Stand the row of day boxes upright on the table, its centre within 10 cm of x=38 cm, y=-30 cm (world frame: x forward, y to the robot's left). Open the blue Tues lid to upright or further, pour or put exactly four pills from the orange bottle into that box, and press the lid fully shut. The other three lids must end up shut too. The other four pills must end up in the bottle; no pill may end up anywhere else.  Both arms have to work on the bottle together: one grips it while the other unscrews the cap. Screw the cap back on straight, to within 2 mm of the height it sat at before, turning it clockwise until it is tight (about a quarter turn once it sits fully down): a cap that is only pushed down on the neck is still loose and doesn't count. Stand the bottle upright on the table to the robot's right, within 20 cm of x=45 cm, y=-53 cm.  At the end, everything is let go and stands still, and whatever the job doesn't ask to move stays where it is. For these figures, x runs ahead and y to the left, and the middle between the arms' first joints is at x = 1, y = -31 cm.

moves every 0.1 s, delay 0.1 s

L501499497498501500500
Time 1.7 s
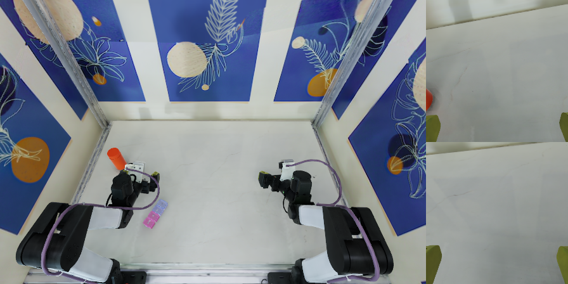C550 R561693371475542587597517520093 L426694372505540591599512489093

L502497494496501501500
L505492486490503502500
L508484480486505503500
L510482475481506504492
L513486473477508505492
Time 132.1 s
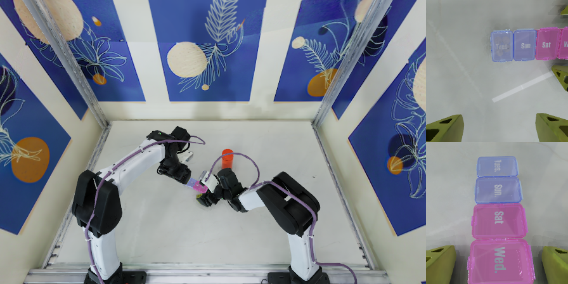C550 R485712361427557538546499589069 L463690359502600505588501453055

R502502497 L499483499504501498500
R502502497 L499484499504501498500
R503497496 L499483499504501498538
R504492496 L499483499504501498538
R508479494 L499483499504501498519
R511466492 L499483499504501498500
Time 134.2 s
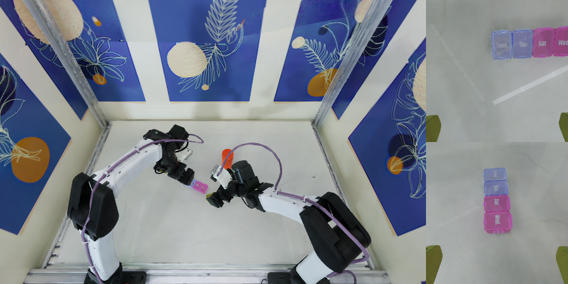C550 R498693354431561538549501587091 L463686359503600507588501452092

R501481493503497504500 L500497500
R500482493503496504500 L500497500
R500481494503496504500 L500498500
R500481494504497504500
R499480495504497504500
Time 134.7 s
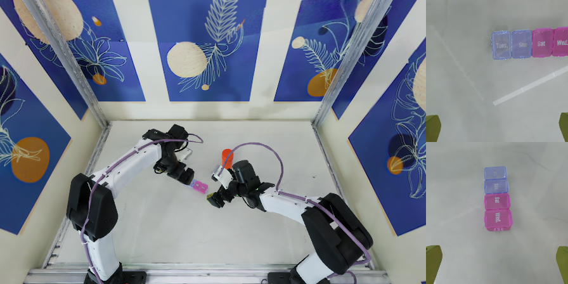C550 R499693354431562537548501587091 L463685359504600508588501452092

R499480495504497505500
R499480495504497505500
R499480495504497505500
R499480495504497505500
R499480495504497505500
R499481497504497504500
R499487498503498503500
R499495499
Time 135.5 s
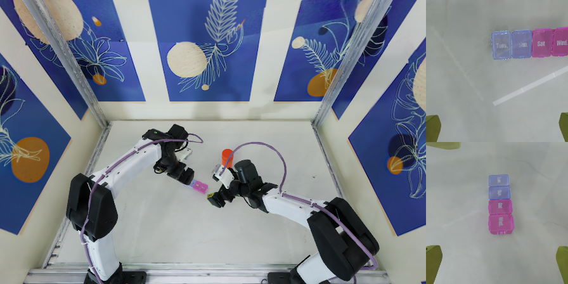C550 R499689353428559537547501588091 L463685359504600508588501452092

hold
hold
hold
hold
hold
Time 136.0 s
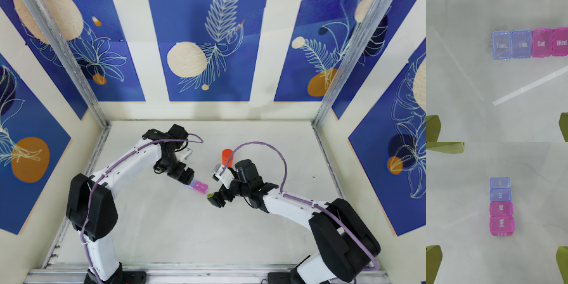C550 R499689352428558537546501589091 L463685359504600508588501452092

hold
R500498501
R500498501
R499498501
R500498501
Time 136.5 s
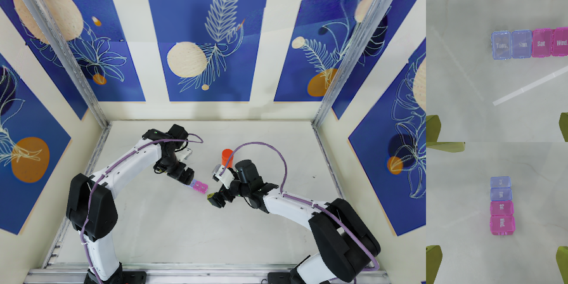C550 R499689352428558537546501589091 L463685359504600508588501452092

hold
R500498501
hold
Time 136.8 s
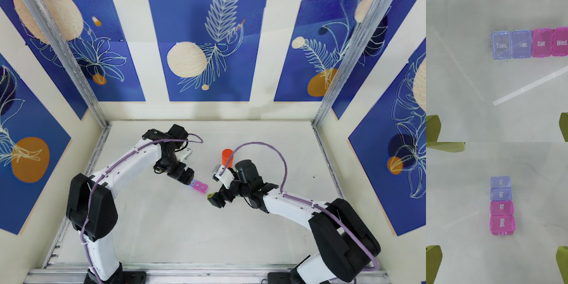C550 R499689352428558537546501589091 L463685359504600508588501452092

done
